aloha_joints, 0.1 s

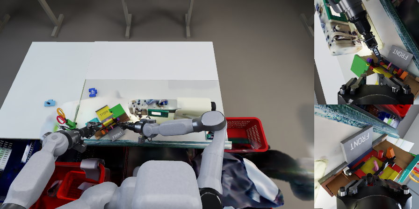R joints -151 -75 96 101 -36 -10 -14, 430 276 90, 28 81 -51, -42 58 69, 11. L joints 36 52 9 -128 -23 -27 17, 369 329 246, 56 -32 -77, -66 39 -64, 23. Camera 59 -20 1171, 43 3 -90, 2 -100 -2
[0.629, 0.900, 0.157, -2.233, -0.393, -0.478, 0.305, 0.27, -2.634, -1.317, 1.670, 1.768, -0.627, -0.174, -0.244, 0.13]

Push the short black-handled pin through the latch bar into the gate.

[0.629, 0.900, 0.157, -2.233, -0.393, -0.478, 0.305, 0.27, -2.635, -1.318, 1.670, 1.767, -0.626, -0.173, -0.244, 0.00]
